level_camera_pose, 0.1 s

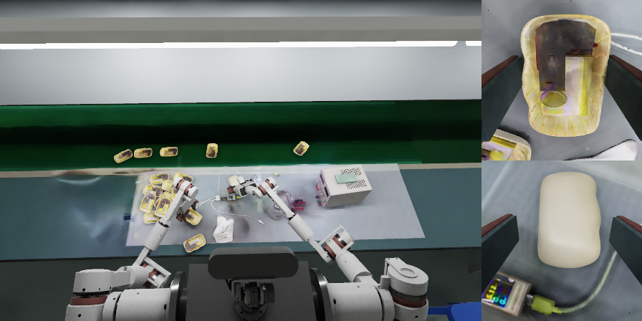R 0 1303 697, -27 79 55, 91 2 42, 69. L -224 1302 533, 0 100 0, 57 0 82, 60. Camera 1338, 1 84 54, 100 -2 0
R500826424473579555591502542069 L444825383500600500557500582060

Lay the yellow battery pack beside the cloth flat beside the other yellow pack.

R501817421463578550591519538078 L446815385510599505559490580040
